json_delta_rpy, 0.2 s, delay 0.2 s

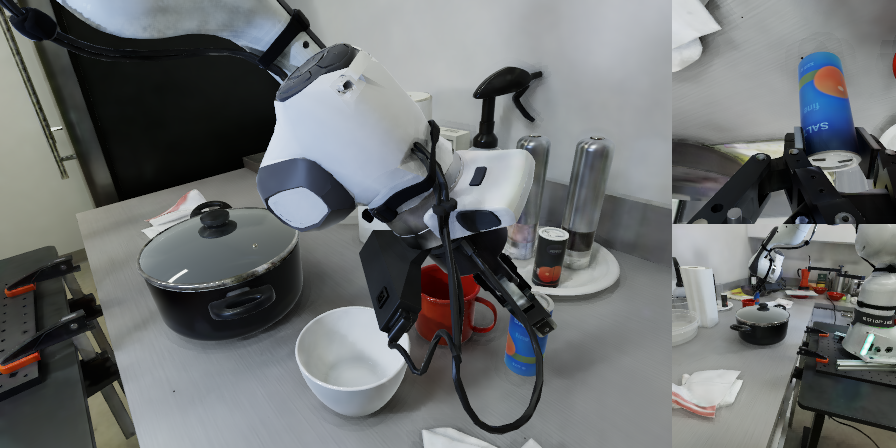R 615 -510 104, 52 -32 -79, 53 85 0, 41. Camera 262 -668 396, 50 74 -44, 80 -59 -9

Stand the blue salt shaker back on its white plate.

{"arm": {"position": {"x": 39.4, "y": 14.4, "z": 11.6}, "rotation": {"roll": 0.2, "pitch": 0.2, "yaw": 3.9}, "grip": 0.01}}
